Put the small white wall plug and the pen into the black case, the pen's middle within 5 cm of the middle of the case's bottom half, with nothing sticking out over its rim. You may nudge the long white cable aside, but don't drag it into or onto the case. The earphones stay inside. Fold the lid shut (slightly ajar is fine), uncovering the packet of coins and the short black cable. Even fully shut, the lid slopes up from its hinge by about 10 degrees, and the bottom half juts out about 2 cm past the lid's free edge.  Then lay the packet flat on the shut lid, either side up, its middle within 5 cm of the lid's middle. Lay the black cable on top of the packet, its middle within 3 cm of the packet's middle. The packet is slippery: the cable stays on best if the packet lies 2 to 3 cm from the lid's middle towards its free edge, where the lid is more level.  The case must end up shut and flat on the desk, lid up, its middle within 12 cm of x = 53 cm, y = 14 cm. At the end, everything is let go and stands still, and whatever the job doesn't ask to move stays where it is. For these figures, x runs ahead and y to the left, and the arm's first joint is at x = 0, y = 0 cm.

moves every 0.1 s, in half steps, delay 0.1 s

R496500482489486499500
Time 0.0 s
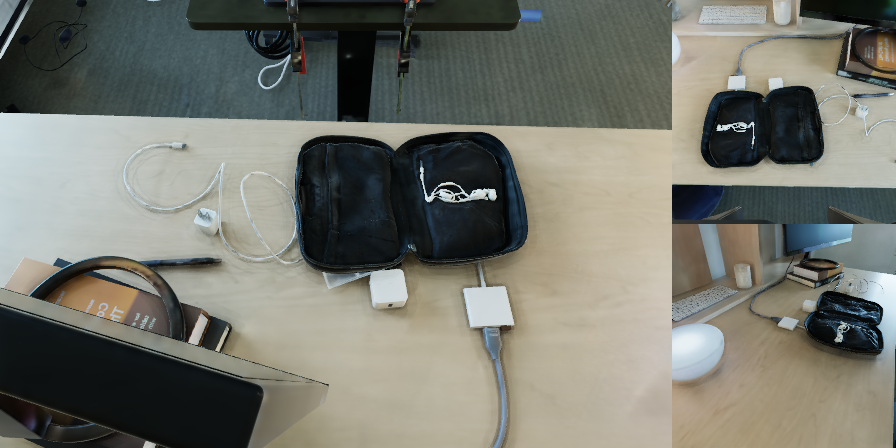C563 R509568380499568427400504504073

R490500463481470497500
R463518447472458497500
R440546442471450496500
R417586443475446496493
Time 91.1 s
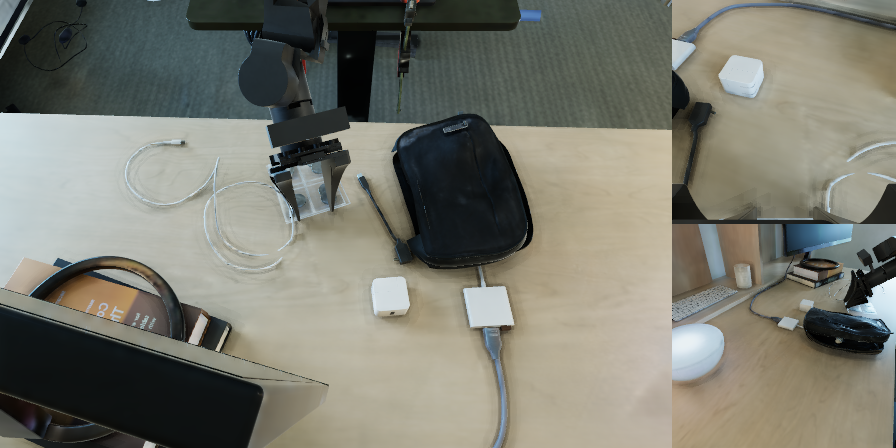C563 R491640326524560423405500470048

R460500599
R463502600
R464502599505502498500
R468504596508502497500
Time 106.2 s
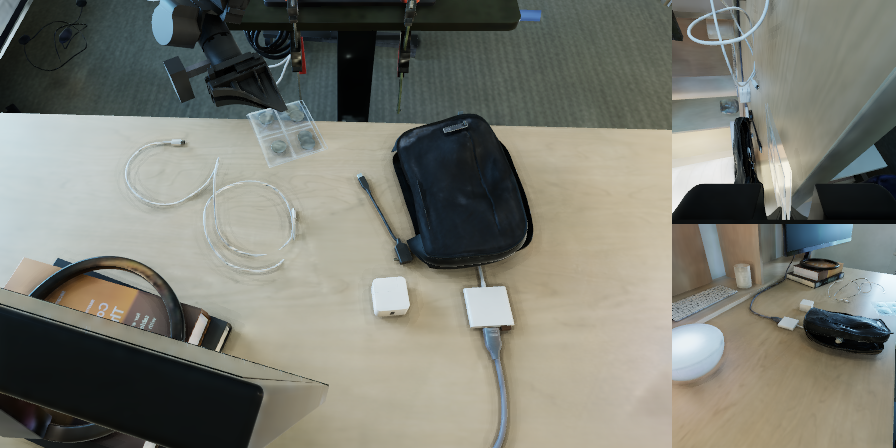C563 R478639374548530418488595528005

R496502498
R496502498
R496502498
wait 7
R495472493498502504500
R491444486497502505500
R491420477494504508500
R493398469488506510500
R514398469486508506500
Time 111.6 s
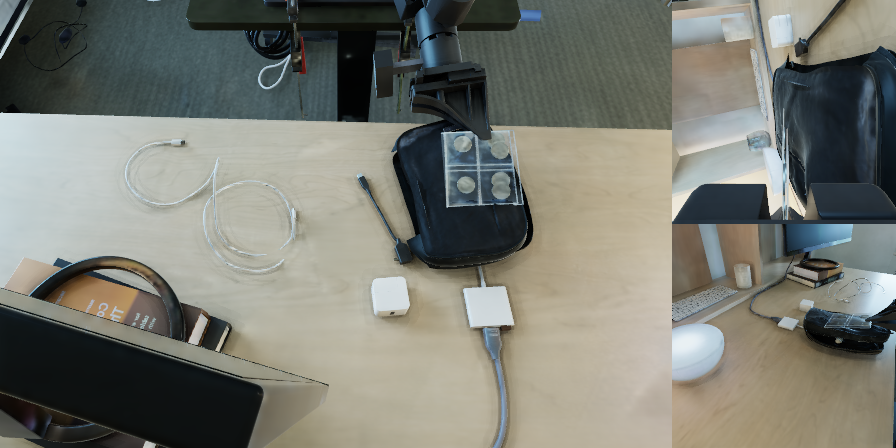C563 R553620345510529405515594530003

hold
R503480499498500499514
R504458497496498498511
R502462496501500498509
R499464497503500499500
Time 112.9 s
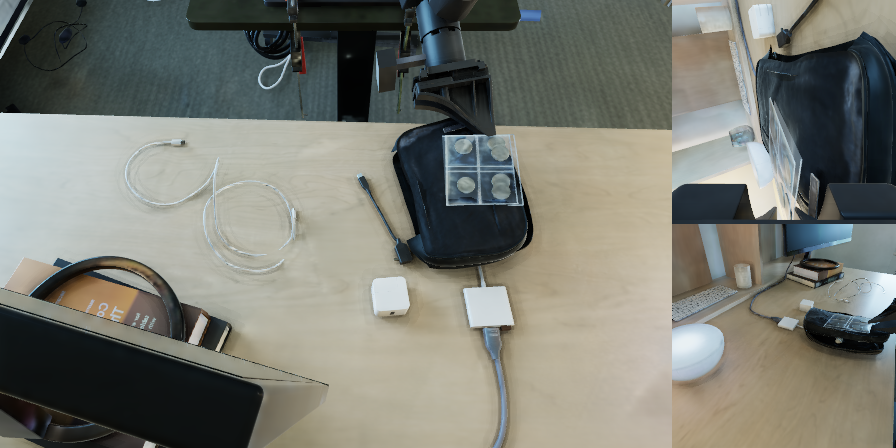C563 R555621347514539409513590541014

R485454567508494511500
R489460578514486521500
R497440566508464536500
R500426556502446548500
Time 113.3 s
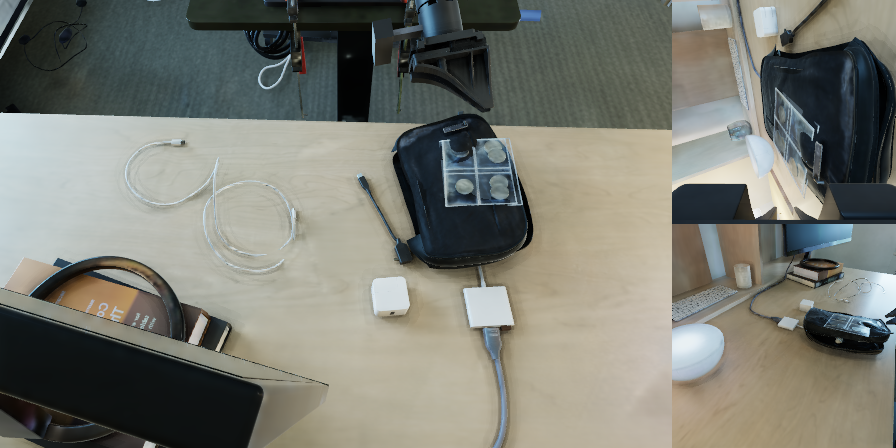C563 R554614356517543411509589545014

R475460539502432560500
R444496520505428568500
R423516505505426573500
R420520510504422574500
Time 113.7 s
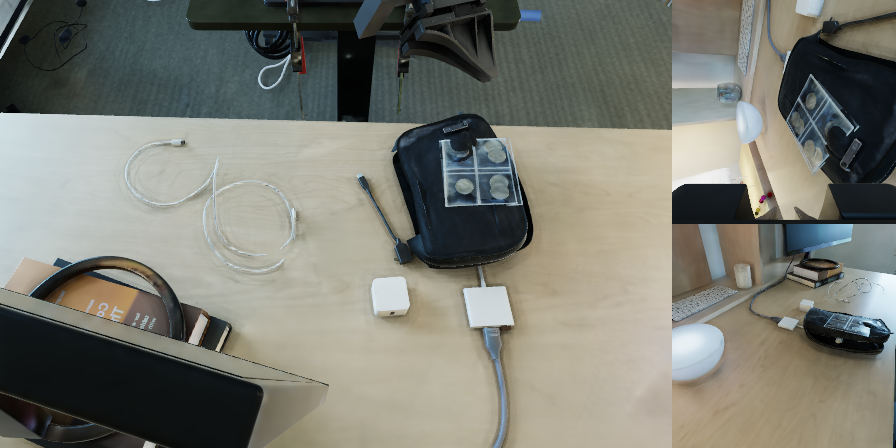C563 R549606358532548418474587541014

R424518512502416573500
R424522512502416573500
R419532512507416573500
R417536511507416573500
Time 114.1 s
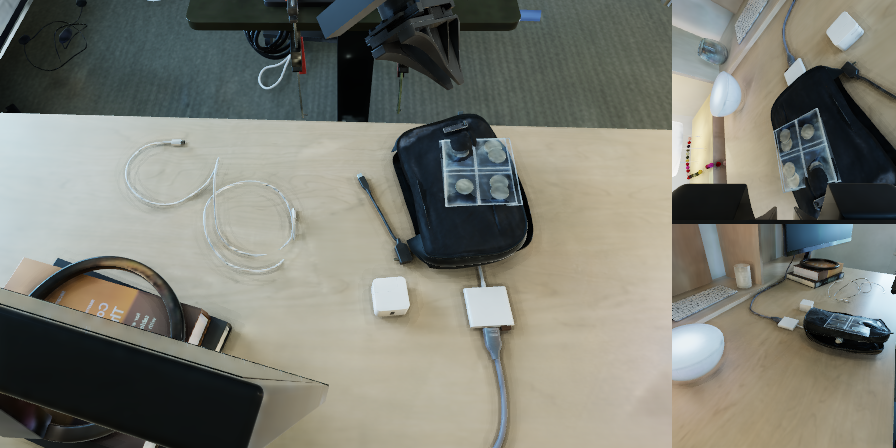C563 R537604353542558430435573522014

R413538502507416573500
R411540494507418573500
R411552467504424570507
R414560444501430568507
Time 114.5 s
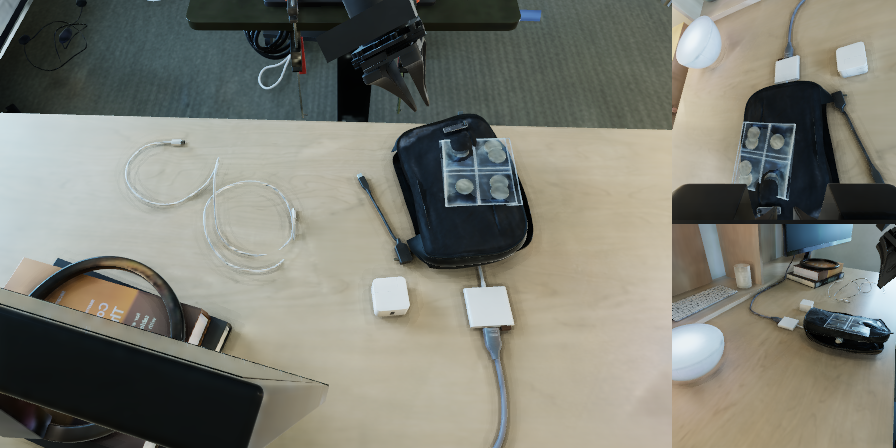C563 R525606345544571446412547491015

R428576435499448554506
R439584436498466542500
R452586462500482530500
R461580475502492522500
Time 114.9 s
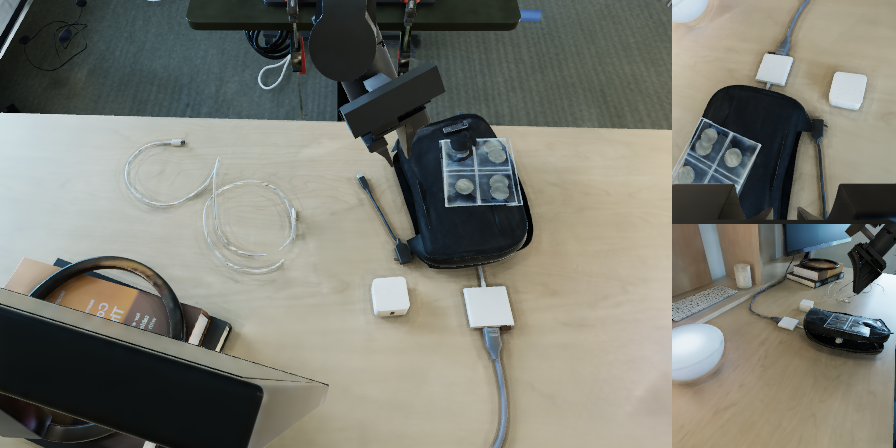C563 R519618331543578455411529466020

R466560487502496517500
R467538481499500515500
R469514482494500515500
R470498484494502515500
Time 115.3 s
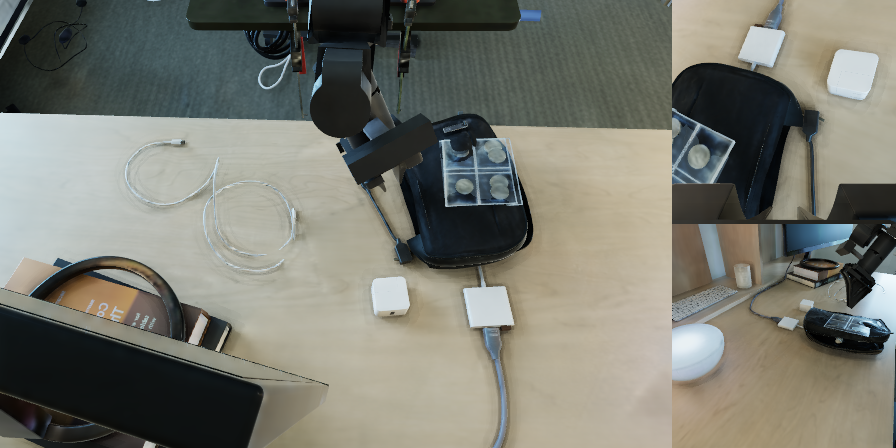C563 R519629331542581460411529464020

R470494484493502514500
R470494484493502514500
R472494485494502512500
R471494487494502512500
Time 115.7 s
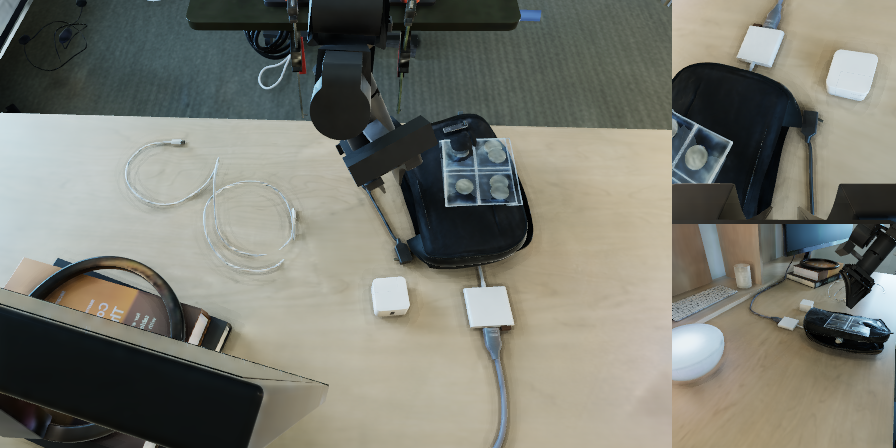C563 R518629330542581460411528464020

R473494486494502511500
R478496491495502509500
R483498493497502505500
R492500498
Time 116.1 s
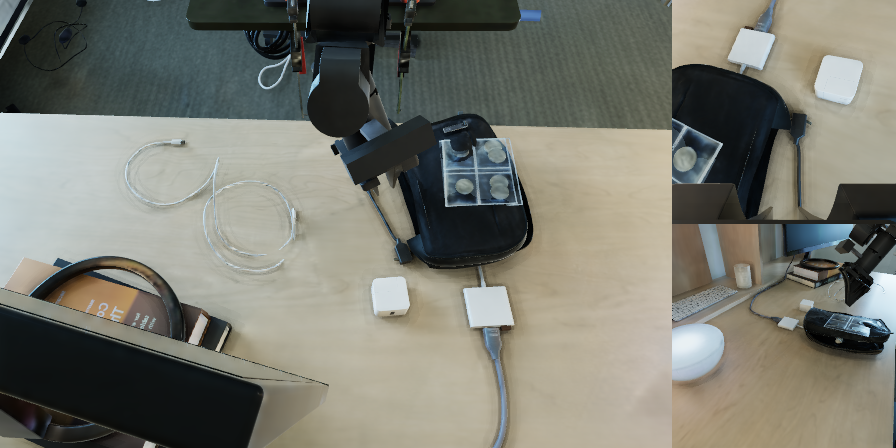C563 R516628329538582458410523463021

hold
hold
hold
hold
R503498499
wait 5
R507510490501504498500
R511518479501506498500
R517532468500508500500
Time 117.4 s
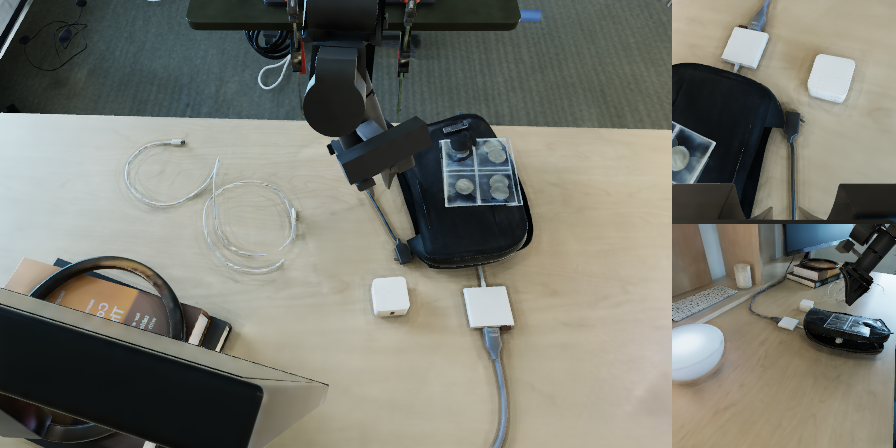C563 R514628328537582457409521464021

R519546467501508498500
R521550477503508499500
R522548484
R519538490
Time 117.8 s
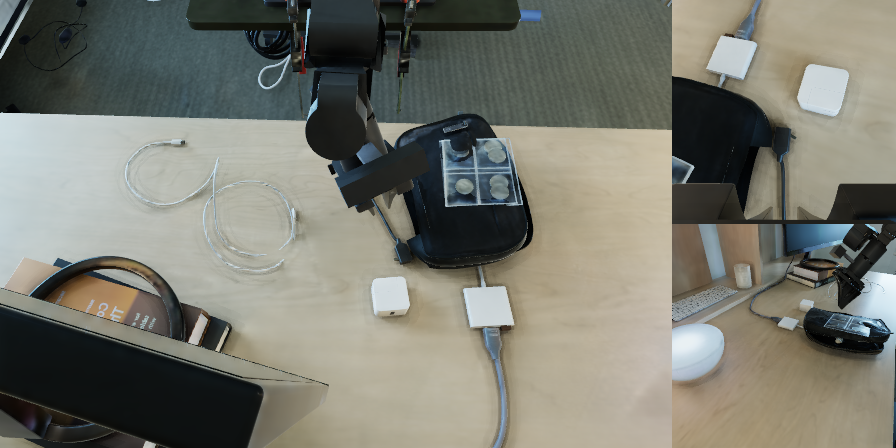C563 R515634323536582455409522466021

R515530490
R511526492
R510528494502502501500
R510524498
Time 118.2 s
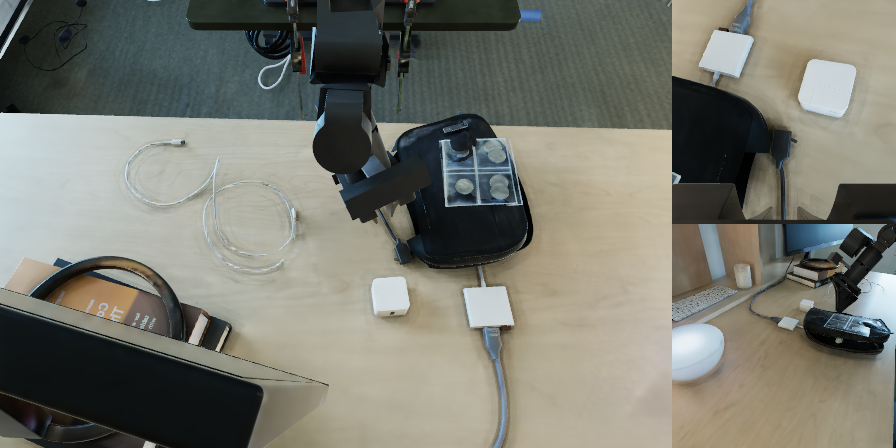C563 R516637322536582455408522466021

R511522501
R511516501
R511514501
R511514501
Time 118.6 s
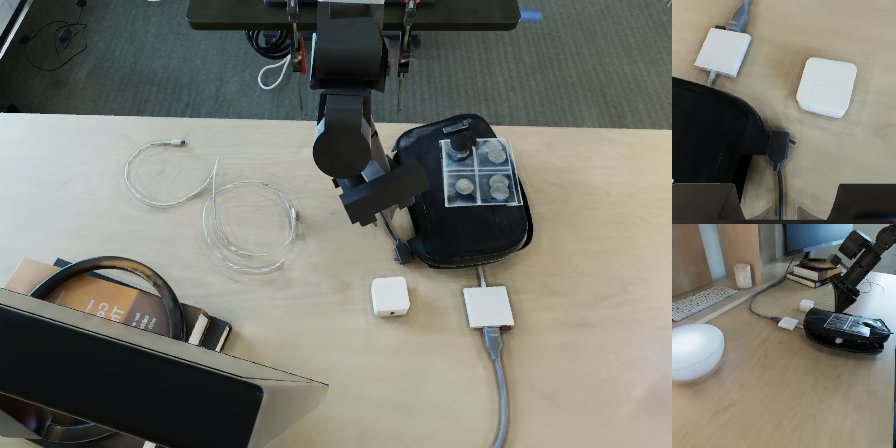C563 R516639322536582455408522466021

R511514501
R508512502
R506508501
R504506502
R503506504
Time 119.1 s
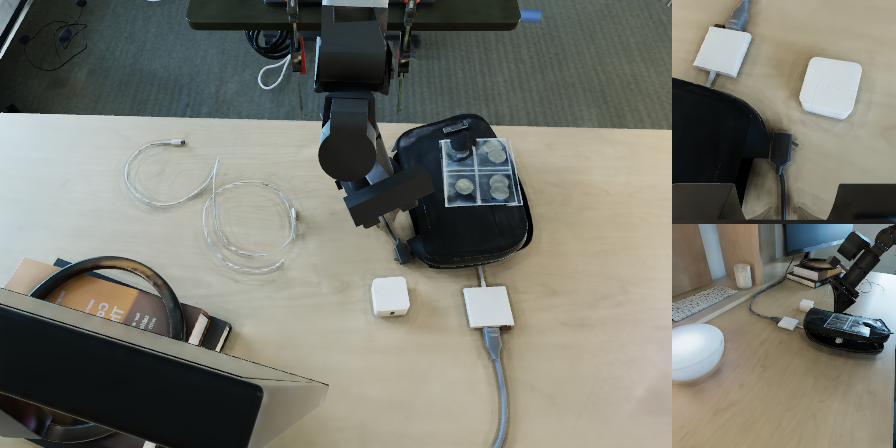C563 R517640322536582455408522467021

R503506504
R503506504
R503506504
R503506504
R503506504
R503506504
R501506503
R501506503
R501510503
R501512503
R501512503502500501495
R501512503502500501495
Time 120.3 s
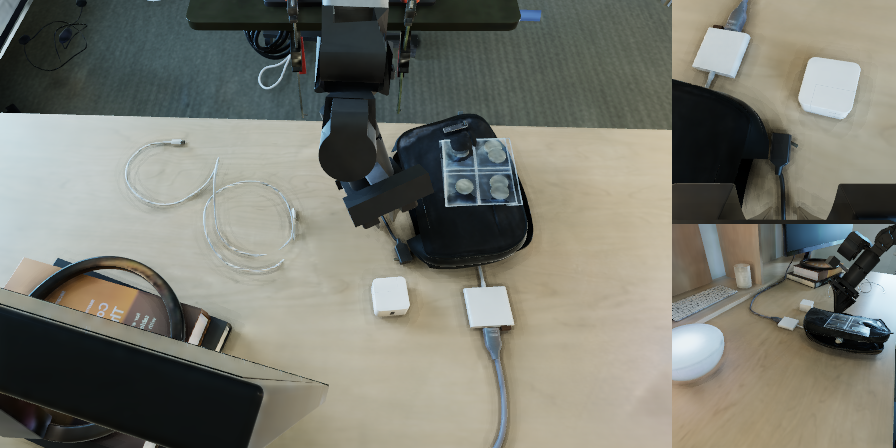C563 R517640322535582455408522467020

R501512503502500501493
R506510505504498497495
R506510505504498497495
R506510505504498497495
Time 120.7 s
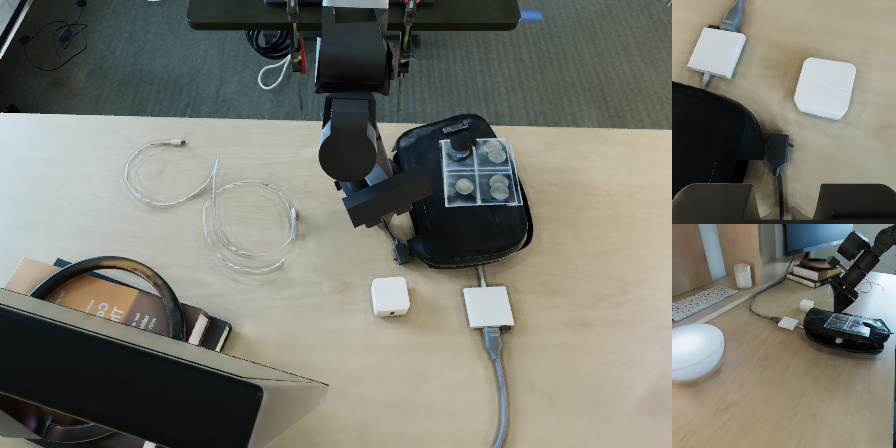C563 R516640321534582454407520468007

R507506508504498497496
R506508510
R506506510
R506508510504498497507
R506508510
R506504510
R506504510
R506504510
R506502510
R506504510
R506504510
R504502509
R504504509
R504504509
R504504509
R504502509
R504504509
R504504509
R504504509
R504502509
R503466508499498497500
R500428504496500498500
R495406509498506499500
R491384513499514502500
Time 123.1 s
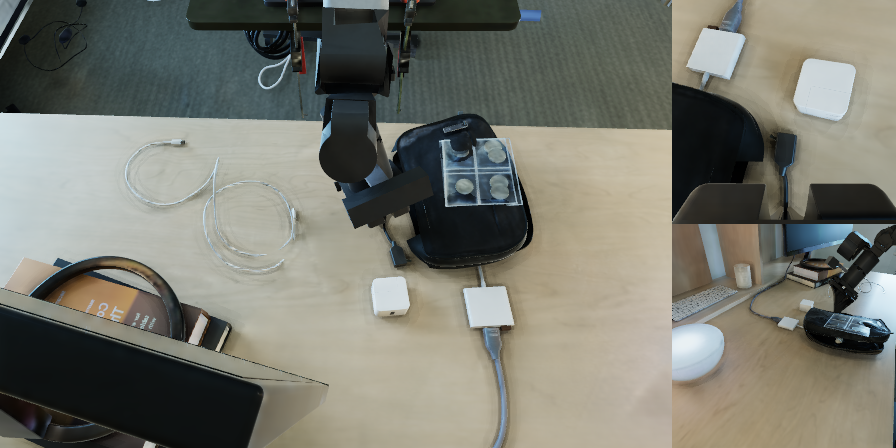C563 R517640321534582455407520468003

R489348517498524504500
R485312508493532510500
R501292494482536513500
R522292489475538514500
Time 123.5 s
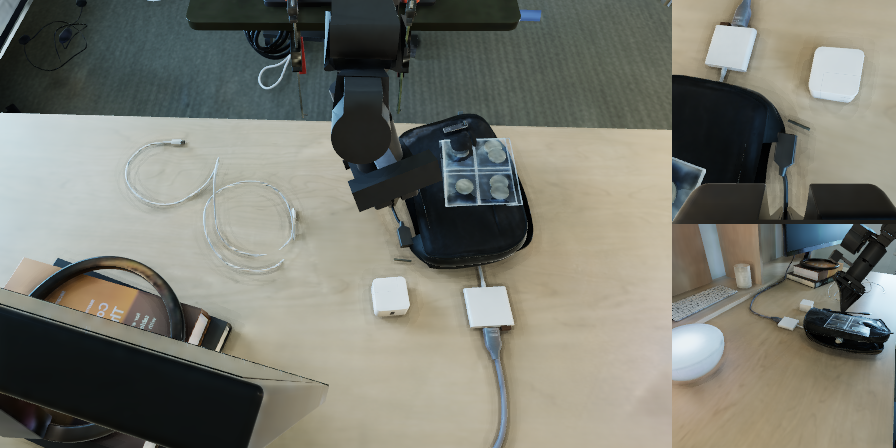C563 R519631327531585459406523476003

R555334502477532510500
R578380518485528508500
R587418523487524507500
R586430513484524505500
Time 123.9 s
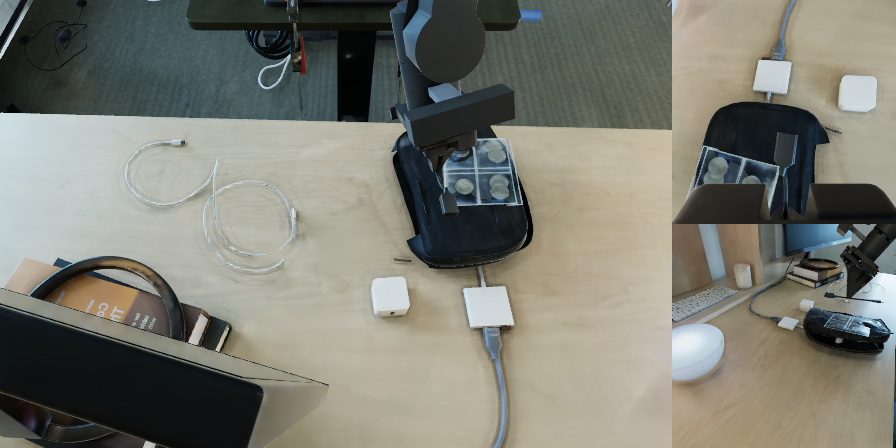C563 R534616330526585454403520483003

R564460499484520505500
R544478480481516506500
R516478465478516504500
R498488461478514502500
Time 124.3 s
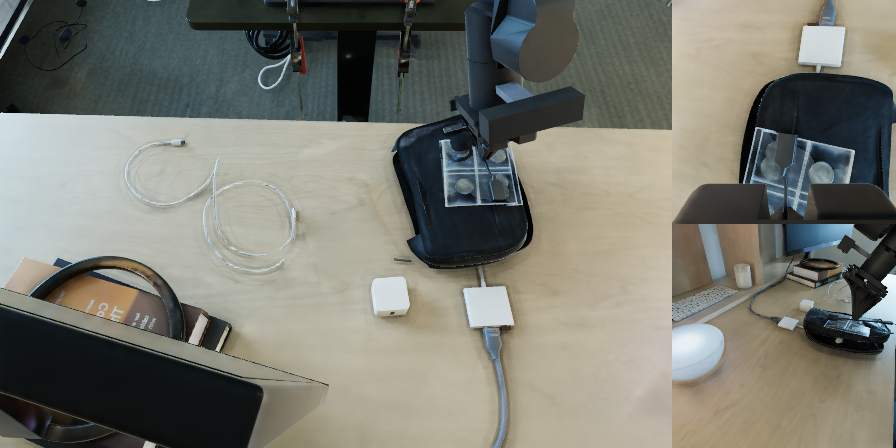C563 R551621338523588458403518484003

R481494463480514503500
R477494463482514504500
R474494464485512503500
R469500473488512505500
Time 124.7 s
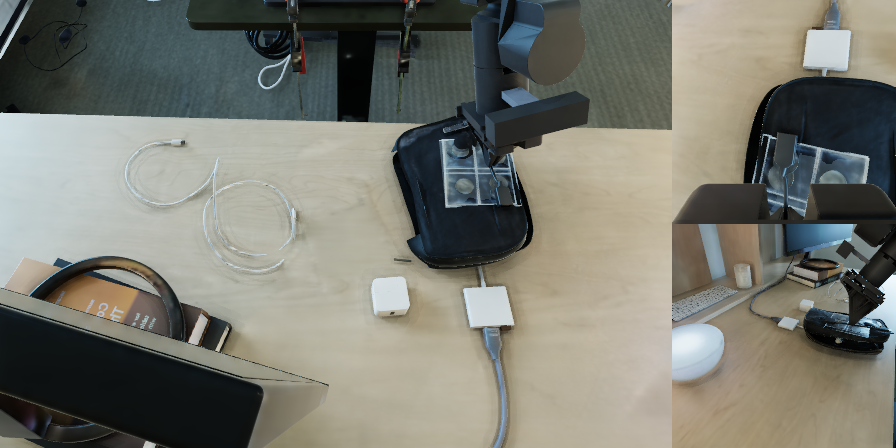C563 R553624337523586455403518485003

R469500477490512506500
R468498479493512505500
R468498483495510506500
R467498485495510506500
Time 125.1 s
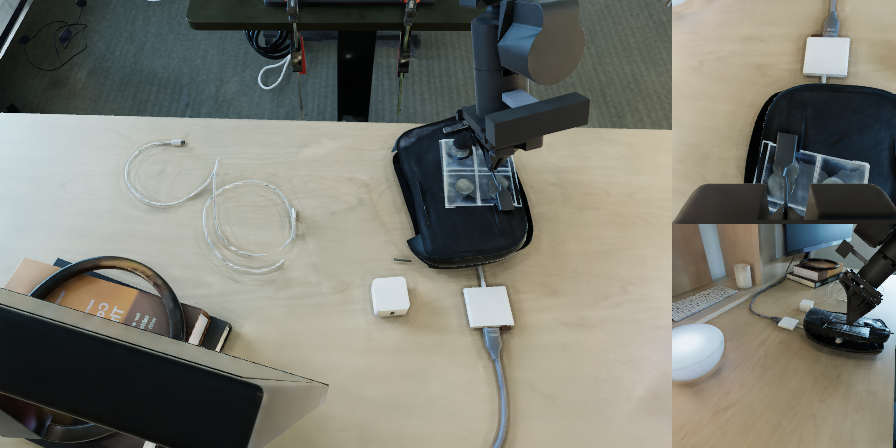C563 R553624335523585453403519485003

R468498483495510506500
R467498485495510506500
R472498488496508507500
R475496491497508505500
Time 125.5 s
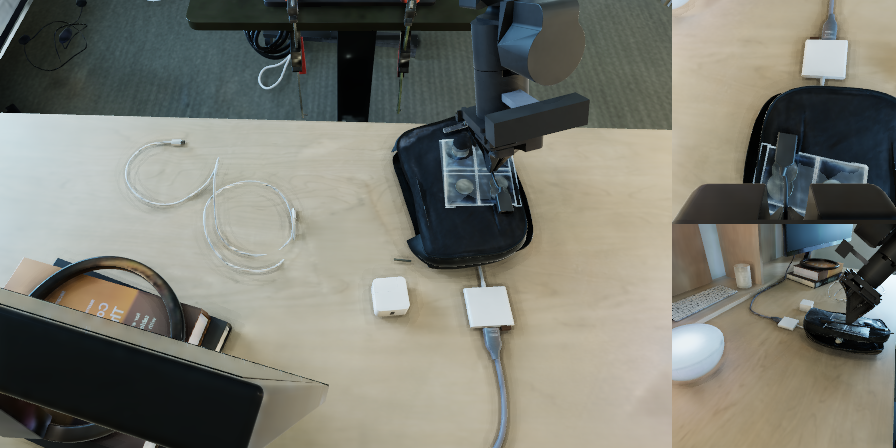C563 R553624335523585452403518486003

R477496492499506506500
R482496495
R488496498
R499494502
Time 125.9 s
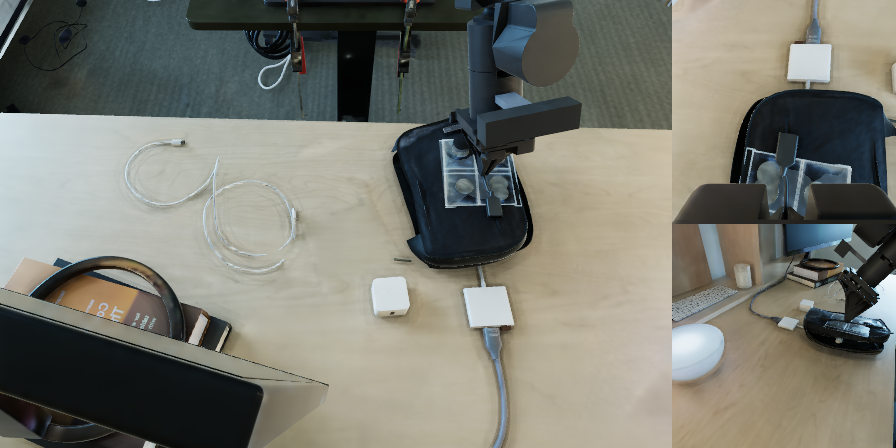C563 R549624333518585450402515489003

R507494504
R511494506
R511494506
R509494505
R509494505
R507494504
R505494503
R505494503
R504494502
R504494502501498498517
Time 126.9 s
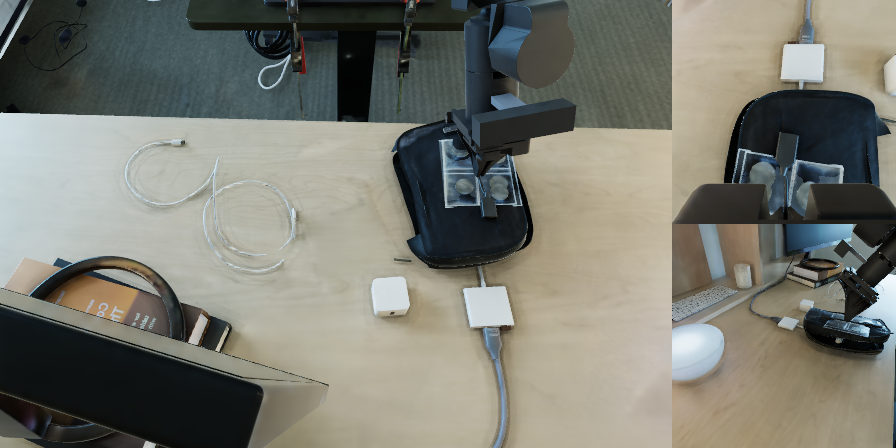C563 R548624333517585450401514490003

R504494502501500498517
R504492497499500497511
R503492495
R503494495
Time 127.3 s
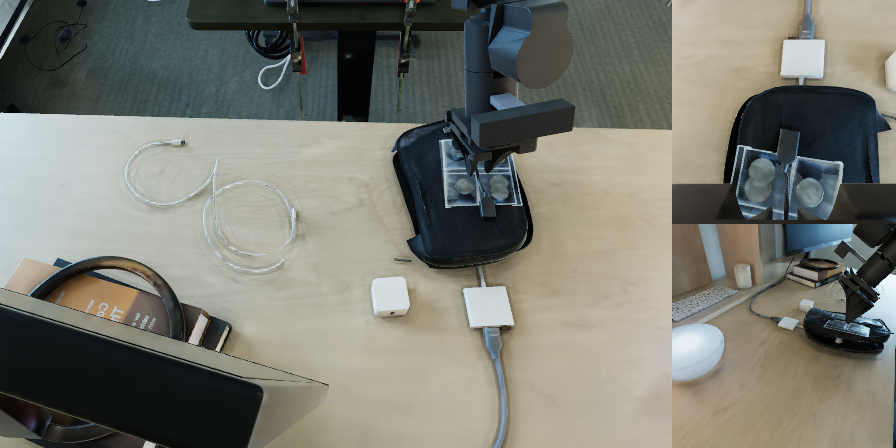C563 R548625334517586451401514490021

R505494494
R503456499495500497500
R501418503493500496500
R494392508491500500500
R489368508488500501500
R468356531486502506508
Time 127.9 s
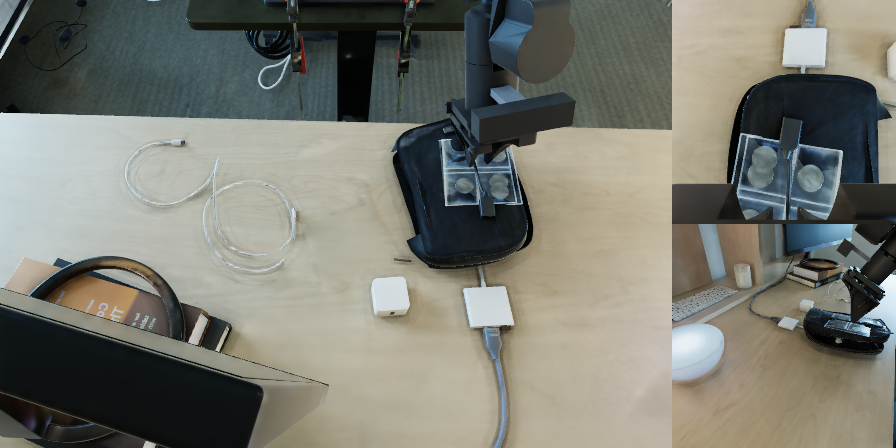C563 R548621338517588455402514490021

R444360559488502510508
R425380596494504515515
R404408619501506521509
R399434614504508522513
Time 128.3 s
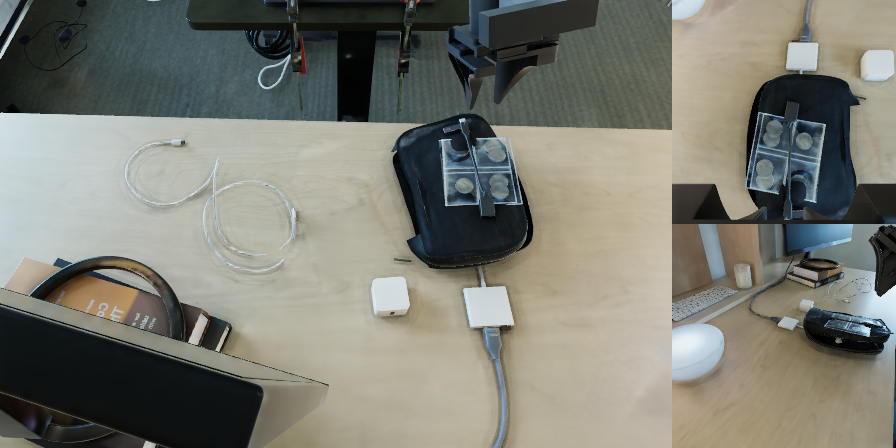C563 R544602348517587453402514489035

R402448605504508522506
R417456581501506521509
R429460567499506520500
R444484543501506516505
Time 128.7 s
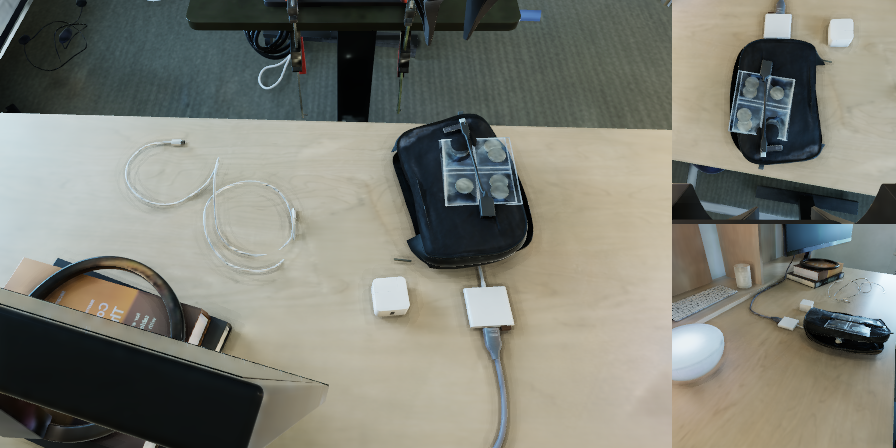C563 R533593364511589456401508492046

R454508528505504516500
R462516516504504513500
R469514511501504512500
R472510506499504511500
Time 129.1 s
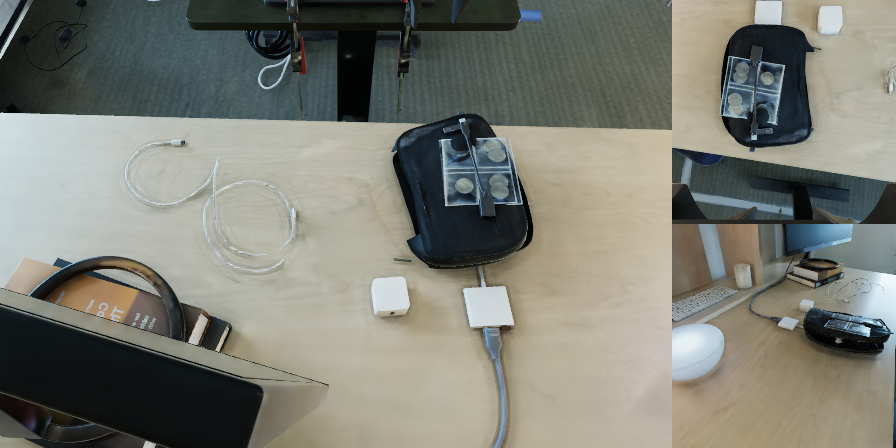C563 R529592368509591459400506492047

R474508502497504510500
R474504498494504511500
R474504498494504511500
R478500495494504508500
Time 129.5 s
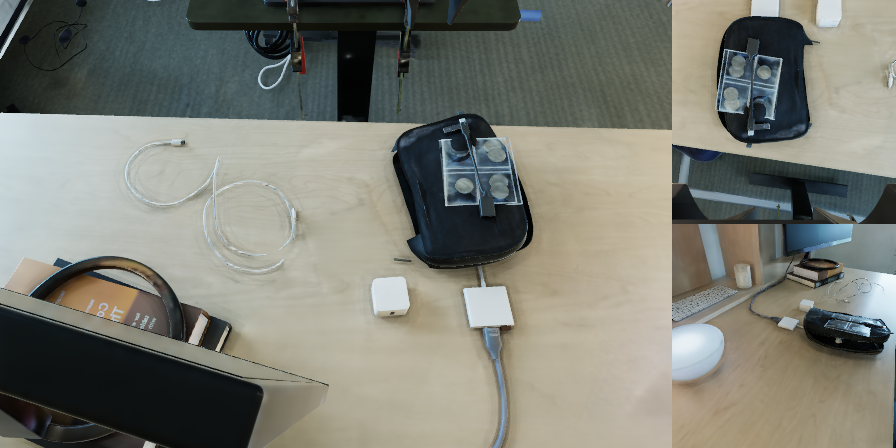C563 R528594370507592461400504493047

R488492489491502504500
R494486486490500502500
R500486487491500500500
R503490490494500499500
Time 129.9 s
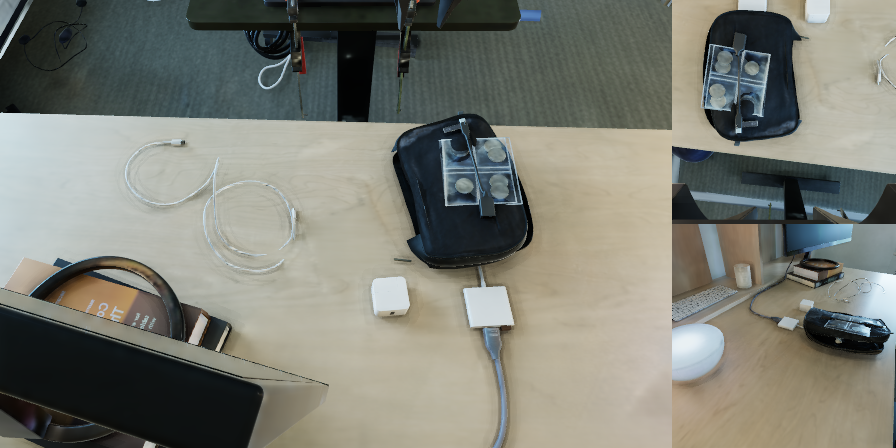C563 R526594370503592460400501494047

R504494493
R502498496
hold
hold
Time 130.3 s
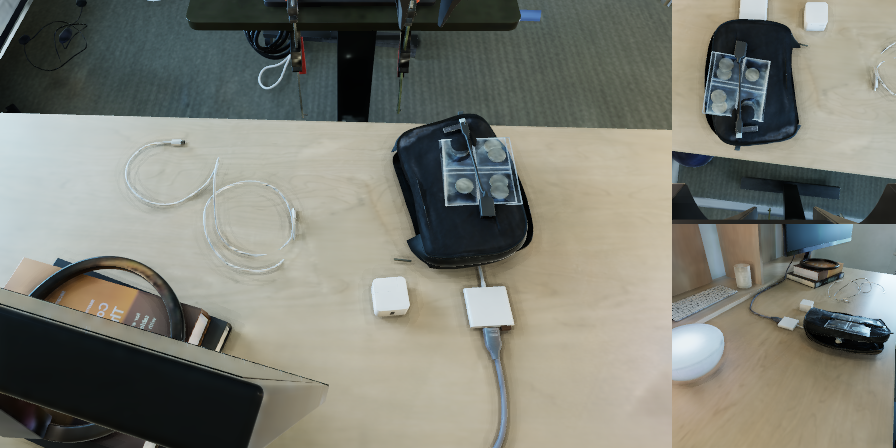C563 R526593369503591458400501494047

hold
hold
hold
hold
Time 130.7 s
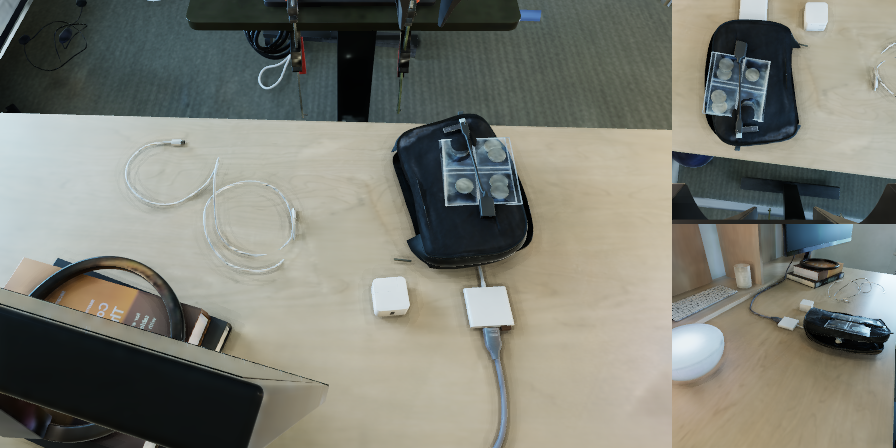C563 R526593369503591458400501494047

hold
hold
hold
hold
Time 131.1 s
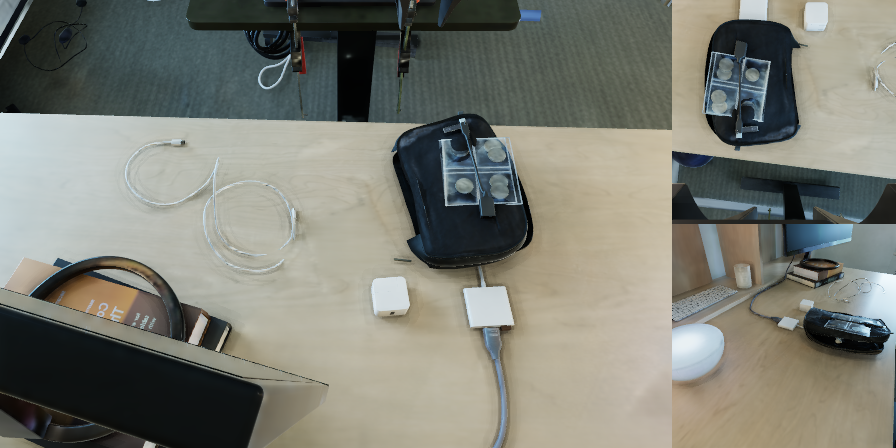C563 R526593369503591458400501494048

hold
hold
hold
hold
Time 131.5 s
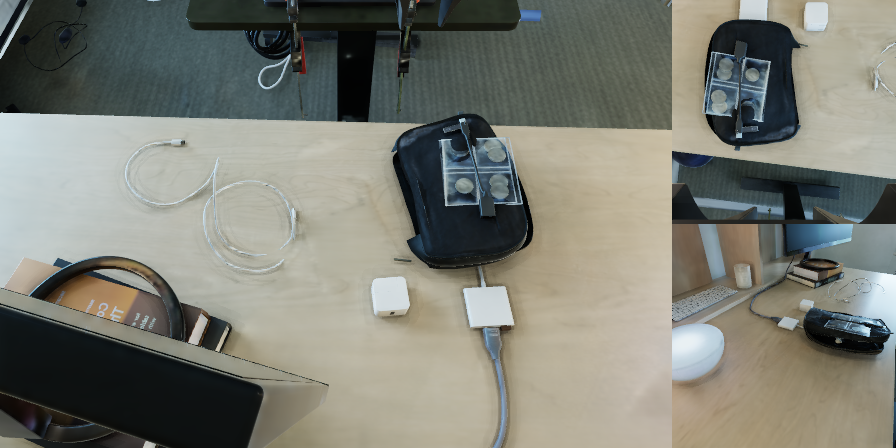C563 R526593369503591458400501494048

done
